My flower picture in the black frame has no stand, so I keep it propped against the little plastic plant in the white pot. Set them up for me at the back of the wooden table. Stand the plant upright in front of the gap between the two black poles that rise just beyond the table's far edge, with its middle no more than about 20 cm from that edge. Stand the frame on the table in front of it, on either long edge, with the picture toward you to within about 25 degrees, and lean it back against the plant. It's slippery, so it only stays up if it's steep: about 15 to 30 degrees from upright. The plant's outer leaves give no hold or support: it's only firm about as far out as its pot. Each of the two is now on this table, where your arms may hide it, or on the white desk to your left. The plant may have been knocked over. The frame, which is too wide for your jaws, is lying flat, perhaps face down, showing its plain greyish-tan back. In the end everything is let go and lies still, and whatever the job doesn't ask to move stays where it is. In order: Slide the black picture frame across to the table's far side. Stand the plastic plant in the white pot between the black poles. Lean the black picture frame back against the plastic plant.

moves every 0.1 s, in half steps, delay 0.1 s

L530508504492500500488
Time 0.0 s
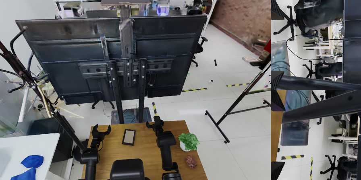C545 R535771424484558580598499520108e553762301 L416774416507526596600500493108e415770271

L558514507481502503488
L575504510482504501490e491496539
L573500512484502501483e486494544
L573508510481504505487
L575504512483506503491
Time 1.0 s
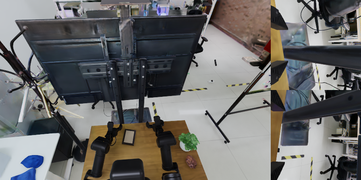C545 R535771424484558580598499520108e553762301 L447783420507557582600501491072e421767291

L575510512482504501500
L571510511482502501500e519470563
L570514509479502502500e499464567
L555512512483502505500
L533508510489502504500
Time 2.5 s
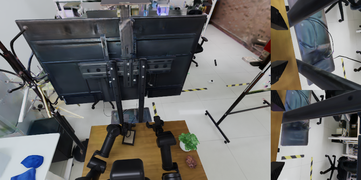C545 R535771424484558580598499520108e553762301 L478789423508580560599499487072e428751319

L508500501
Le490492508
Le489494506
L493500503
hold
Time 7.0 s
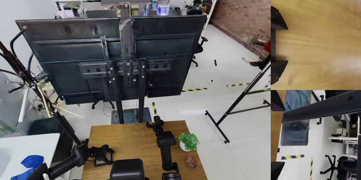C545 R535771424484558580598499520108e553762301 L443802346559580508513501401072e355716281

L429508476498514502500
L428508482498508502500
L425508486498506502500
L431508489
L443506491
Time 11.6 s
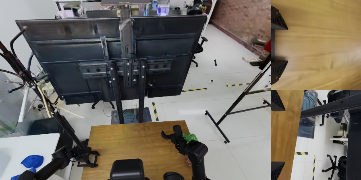C545 R564749387480560578597500525108e592749278 L412803341559581502504500400072e352707273

R537486468
R538490471498500500500e525472452
R544492460e529466434
R559492456
R559500456498500498500
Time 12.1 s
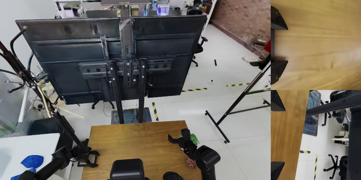C545 R574746378479561577596500527108e599742266 L412803341559581502504500400072e352707273

R563506459498498498500e511460408
R560510461e514446403
R563524459494500497500
R564528461494498499500
R566530464
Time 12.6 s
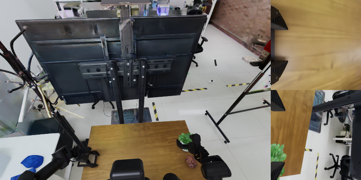C545 R590748368477561576595499530108e599733246 L412803341559581502504500400072e352707273

R565534468494500499500
R565536470
R562534473496498499500
R543528478
R534524482
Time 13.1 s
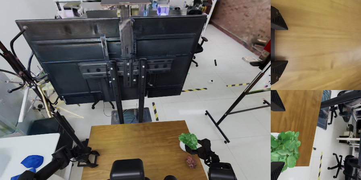C545 R604754362476563574595499531108e597727236 L412803341559581502504500400072e352707273

R532520484
R532520484
R525518488498500502500
R518514491
R516510493
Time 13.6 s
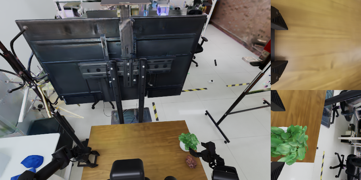C545 R611758359476564573595500531108e597725233 L412803341559581502504500400072e352707273

R514508492498498500500
R514510492
R511510494
R511508494
R507506495
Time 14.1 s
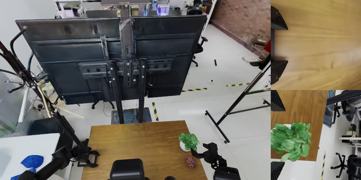C545 R614760358476564573595500532108e597724232 L412803341559581502504500400072e352707273

R504504499
R500504498
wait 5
R494520521
R487540544
R481546557
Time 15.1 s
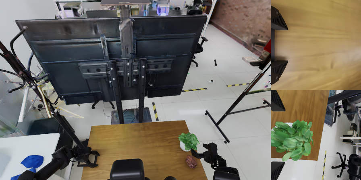C545 R615763360476565572595500532108e597725234 L412803341559581502504500400072e352707273

R487526536
R487526534
R489538547
R487528536
R488522530
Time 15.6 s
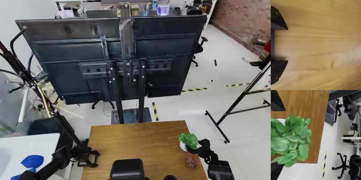C545 R611773371475565572595500532108e601729242 L412803341559581502504500400072e352707273

R489526537
R485530538
R487526534
R491520527
R492514523
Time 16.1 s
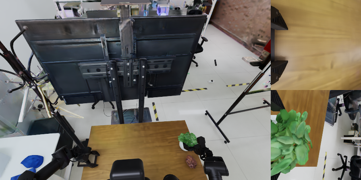C545 R609780378476565572595500532108e602731248 L412803341559581502504500400072e352707273

R494512519
R495510517
R495508515
R495506513
R496504511
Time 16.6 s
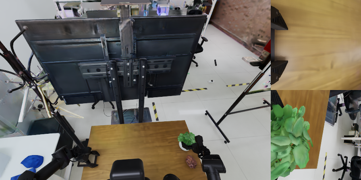C545 R607783381475565572595500532108e603732251 L412803341559581502504500400072e352707273

R499500508500500500492
R501496504500500500492
R502494502500500500485
R500494500500500500489e496506501
R500492500500500500466e496506499
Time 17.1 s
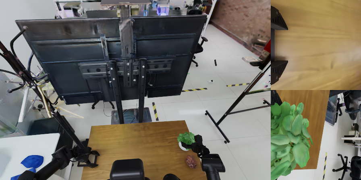C545 R607783382475565572595500532101e603732252 L412803341559581502504500400072e352707273

R502490502502500500466
R502492502502500498466
R503492505
R501492504
R501492504
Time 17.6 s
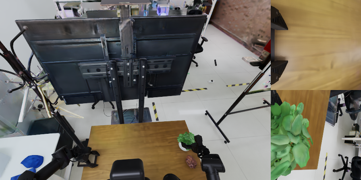C545 R607783382475565572595500532101e602733252 L412803341559581502504500400072e352707273

R501492504
R502494502
R500496502
hold
hold
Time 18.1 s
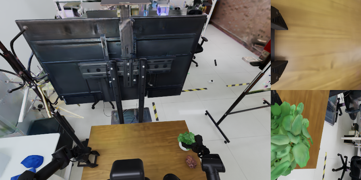C545 R607782382476565572595500532101e603733252 L412803341559581502504500400072e352707273

hold
R498462502
R496426501
R474426509502494498490
R449454511500490498490
R460480507498492500490
R456492508500492498490
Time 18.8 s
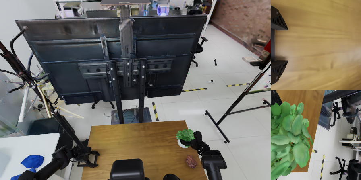C545 R600770383473565571593500536101e605731254 L412803341559581502504500400072e352707273

R442502507498490498490
R421504507498486500490
R452502505500490500490
R452504505498490500490
R439506509498490498490
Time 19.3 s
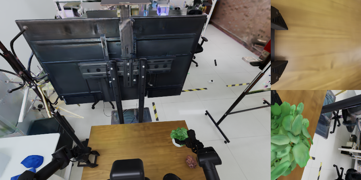C545 R588769385468565569590499543101e605731257 L412803341559581502504500400072e352707273

R421504509498486498490e499514528
R450504505498490500490e496514520
R450500507500492500490
R439504509500490498490
R421502507498486500490
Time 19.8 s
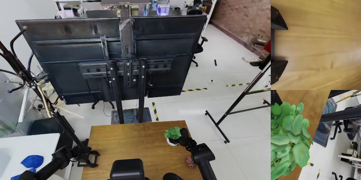C545 R573770388463566566586498551101e606733263 L412803341559581502504500400072e352707273

R452502505498492500490
R452502507500490498490
R439506509498488498490
R423504508498486500490
R452500505500492500490
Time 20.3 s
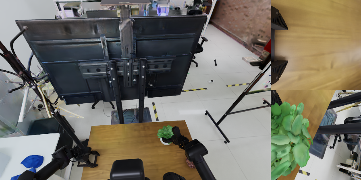C545 R556770390457567561580498559101e607733271 L412803341559581502504500400072e352707273

R452502505500492500490
R439504509498490498490
R423504508498486498490
R452502507500490498490
R452504505498492500490
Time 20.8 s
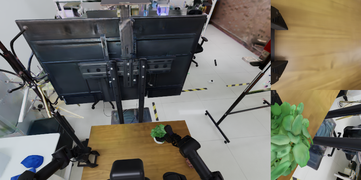C545 R543771392453567557576497565101e606733280 L412803341559581502504500400072e352707273

R439504509498490498490
R425502508498486498490
R454500508500492500490e483514534
R454500508500492500490e480518533
R437504508498488500490
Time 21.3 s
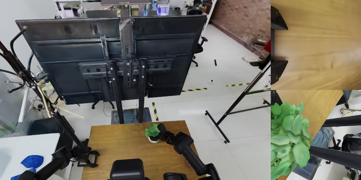C545 R530771393450568553570497571101e603735290 L412803341559581502504500400072e352707273

R423502510498486500490
R452502507500492500490
R452500507500492500490
R439504509498490498490
R423502510500486498490
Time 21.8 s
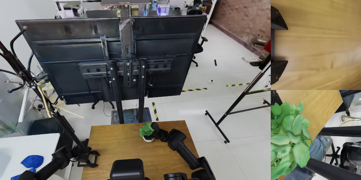C545 R516772395446569548564497577101e598738300 L412803341559581502504500400072e352707273

R450500507500492500490
R450502505498492500490
R439504509498490498490
R423502508500486500490
R450502505500490500490
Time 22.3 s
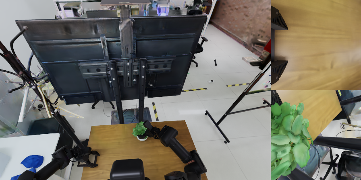C545 R500772398442570543556496583101e589740311 L412803341559581502504500400072e352707273

R450502505498492498490
R437502510498490498490
R421500507500486500490
R452502505500492500490
R458508504498492500490
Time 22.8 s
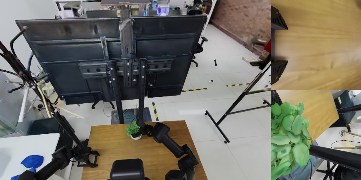C545 R486772399439570537549496587101e581739320 L412803341559581502504500400072e352707273

R458514506498492498490e479490526
R457512502500492498490
R467510502
R482516501
R492520500
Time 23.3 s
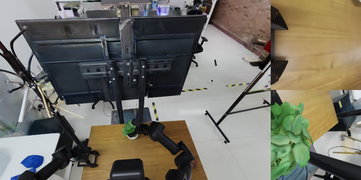C545 R477774401438571534544496589101e576738325 L412803341559581502504500400072e352707273

R498522500
R499522496
R499522496
R498522498
R498522498498498500490
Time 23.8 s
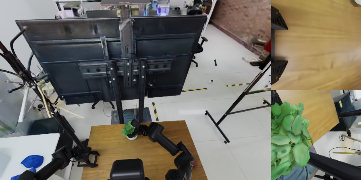C545 R476778401438571534545496589101e575739324 L412803341559581502504500400072e352707273

R498514498
R501510496
R500506498
R500504498
R500504498
R500504498
R500504498
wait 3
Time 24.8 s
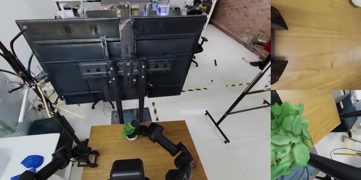C545 R476780401438571533544496590101e576740324 L412803341559581502504500400072e352707273

hold
R500506500
R500512500
R500510498
R500510498
R500510502
R500508500
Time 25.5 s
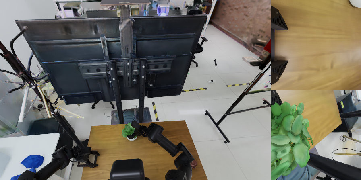C545 R476782401438571533544496590101e576740323 L412803341559581502504500400072e352707273

R500510500
R500512500
R500510498
R503516496
R500500500500500500490
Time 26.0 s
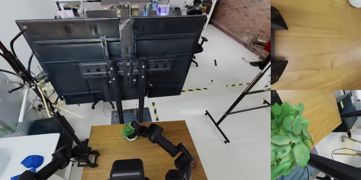C545 R476783401437570534544496590101e576741323 L412803341559581502504500400072e352707273

R500500500
hold
hold
hold
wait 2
R500500498500500500514
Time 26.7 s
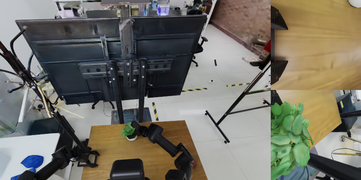C545 R476783401437570534544496590101e576741323 L412803341559581502504500400072e352707273

R500500498500500500508
R505496497500500500507
R509490496
R527472489
R538458483
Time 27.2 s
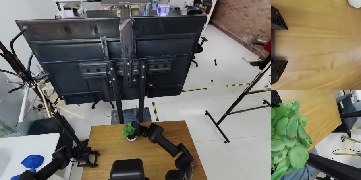C545 R477782400437570533543496590108e577740322 L412803341559581502504500400072e352707273

R551444479
R555438476
R568434476
R576434476
R578454486
